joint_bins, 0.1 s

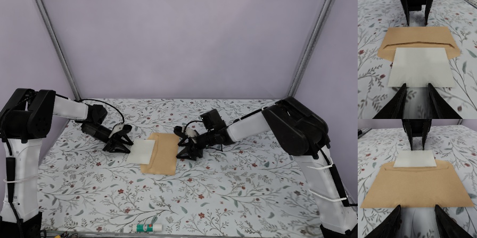R joints 35 134 81 7 -40 -32, 372 7 15, 6 84 -54, 100 -8 -1, 62. L joints -6 131 84 -42 53 88, 390 224 13, -7 -79 -61, -100 9 -1, 38. Camera -175 -7 646, 76 2 -65, 2 -100 -2

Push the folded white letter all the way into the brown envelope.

128 128 128 128 128 128 177 124 127 127 134 127 121 108
